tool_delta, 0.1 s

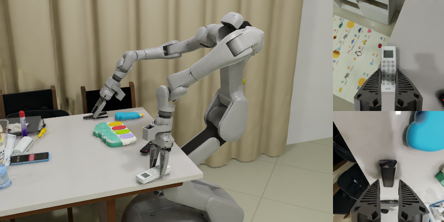R -429 800 2145, -55 82 -18, 31 0 -95, 68. L -39 799 1450, -13 98 -12, -66 1 75, 53. Camera 827, 0 34 94, 100 0 0

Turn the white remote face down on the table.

R489500467500500500502 L500511472495499499493
